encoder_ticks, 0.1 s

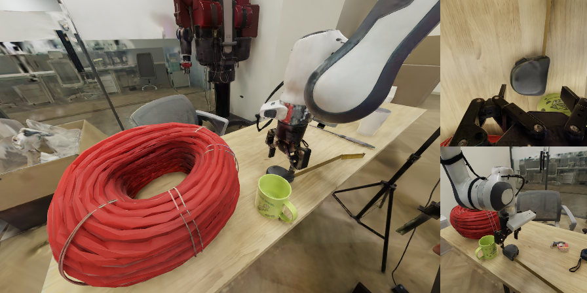R joints -9 30 9 -134 -13 163 -69, 502 25 74, -1 2 -100, -99 16 1, 84. Camera 303 370 408, 70 -42 -58, -53 -85 -4
1948,2391,2149,527,1899,3901,1267,84

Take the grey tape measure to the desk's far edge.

1972,2416,2124,537,1880,3920,1281,84
